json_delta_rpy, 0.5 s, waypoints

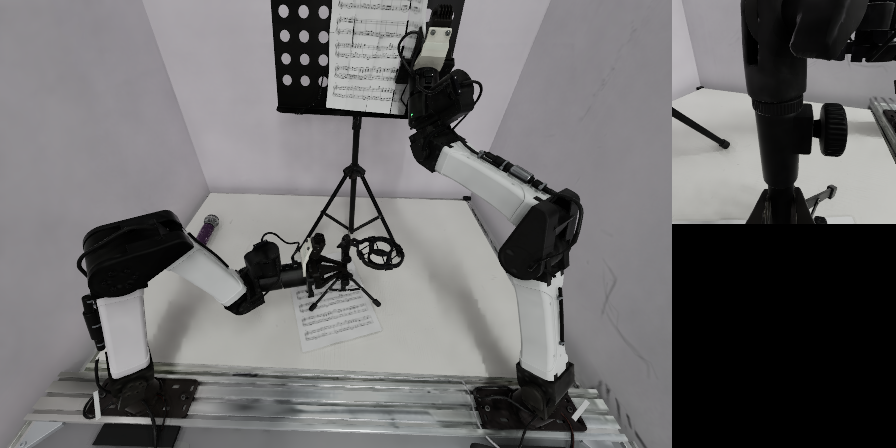R 498 -163 602, 74 -2 67, 2 100 1, 9. L 248 -7 155, 25 -97 -4, -97 -25 5, 13. Camera -178 1 665, 76 1 -65, 3 -100 1

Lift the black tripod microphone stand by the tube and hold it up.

{"right": {"position": {"x": 1.8, "y": 5.0, "z": -3.9}, "rotation": {"roll": -0.4, "pitch": 0.7, "yaw": 0.5}, "grip": 0.00}, "left": {"position": {"x": 4.1, "y": -41.7, "z": 4.0}, "rotation": {"roll": -1.3, "pitch": -2.6, "yaw": 1.4}, "grip": 0.00}}
